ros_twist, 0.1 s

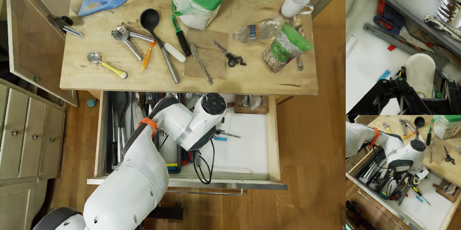R 552 -299 177, -6 1 -100, 80 60 -4, 49. Camera 412 -212 1127, 19 2 -98, 10 -100 0

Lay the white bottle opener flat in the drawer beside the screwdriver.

twist: {linear: {x: -0.084, y: -0.098, z: -0.077}, angular: {x: 0.01, y: -0.01, z: -0.38}}
gripper: {position: 0.009}
